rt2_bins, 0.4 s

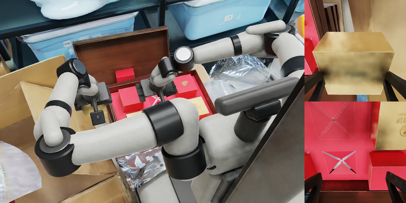R 352 89 103, 14 3 -99, 6 100 4, 89. L 367 312 145, 17 6 -98, 3 100 6, 76. Camera -263 322 1082, 51 -19 -84, -34 -94 0

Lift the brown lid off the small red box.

0 139 113 130 126 120 126 0 127 124 128 128 128 128 49
